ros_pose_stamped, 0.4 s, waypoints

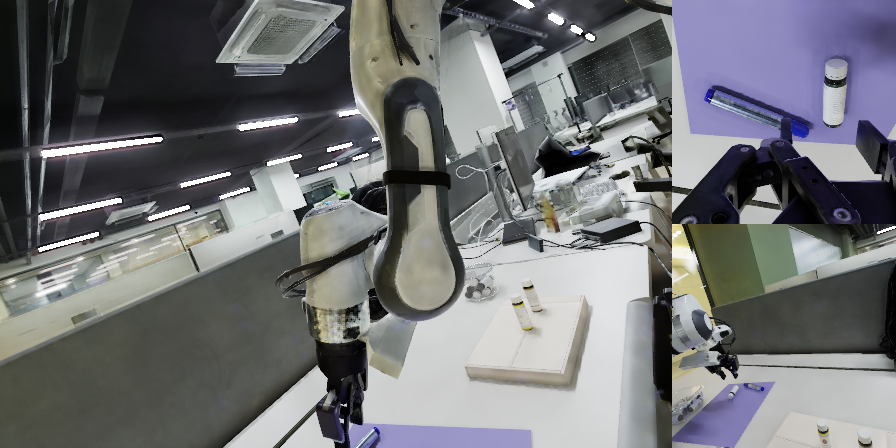R 545 212 104, 30 11 -95, -32 95 1, 48. Camera 128 487 425, 70 -71 -5, -67 -64 -39
pose: {position: {x: 0.5451, y: 0.2123, z: 0.1043}, orientation: {x: -0.159, y: 0.974, z: 0.029, w: 0.158}}
gripper: {position: 0.0483}

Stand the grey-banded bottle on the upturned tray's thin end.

pose: {position: {x: 0.5628, y: 0.2472, z: 0.0779}, orientation: {x: -0.206, y: 0.963, z: 0.036, w: 0.169}}
